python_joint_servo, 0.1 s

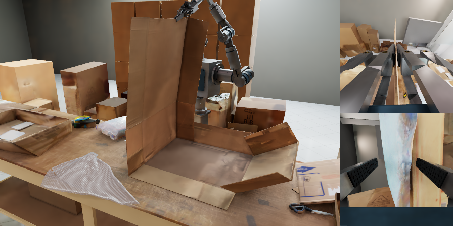R joints 55 -105 -77 -98 138 23 -58, 394 -362 46, 98 -5 -17, -17 1 -98, 92. L joints -76 105 9 -17 83 -100 137, 476 145 867, 91 15 -40, 22 -97 13, 4. Camera 1701 1195 862, -70 -63 -34, -67 74 0
right.servo_j([0.966, -1.824, -1.345, -1.707, 2.416, 0.399, -1.006])
right.gripper.move(0.092)
left.servo_j([-1.329, 1.831, 0.166, -0.297, 1.453, -1.744, 2.393])
left.gripper.move(0.004)

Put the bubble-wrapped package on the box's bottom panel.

right.servo_j([0.975, -1.822, -1.346, -1.703, 2.420, 0.396, -1.014])
right.gripper.move(0.093)
left.gripper.move(0.000)
